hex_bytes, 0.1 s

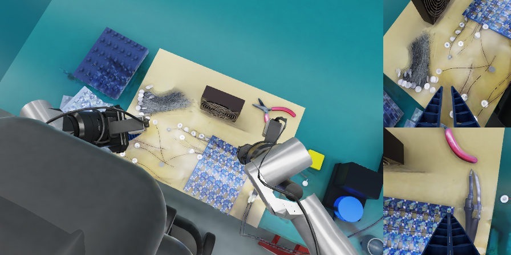R 185 850 98, 7 98 19, 95 0 -32, 0. L -155 816 179, 54 82 21, 17 14 -98, 14. Camera 893, 0 98 22, 100 0 0

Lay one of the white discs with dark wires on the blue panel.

7F4802822800800800FFF7FA8828497A27BE883DF0
